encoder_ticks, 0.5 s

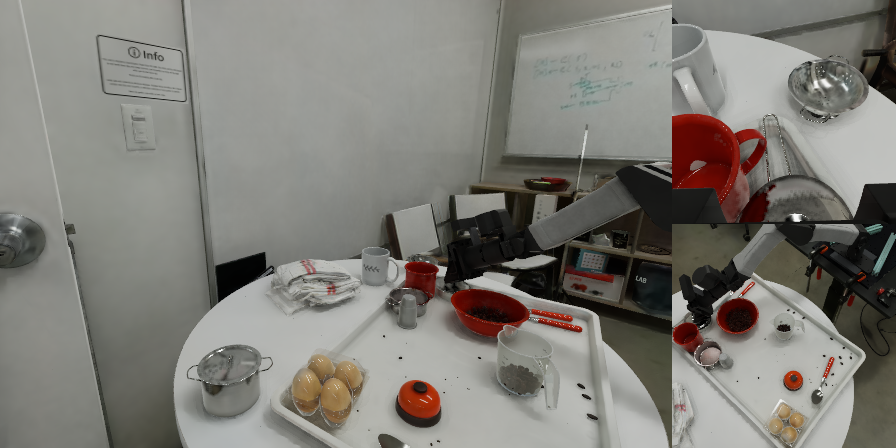R joints -21 159 117 12 0 0, 634 -241 50, 81 -31 -50, -36 -93 0, 29. Camera 347 613 424, 61 -75 -25, -77 -64 1
1812,3857,3381,2186,2052,2047,29

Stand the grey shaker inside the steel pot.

1821,3620,3239,2138,2008,2016,51
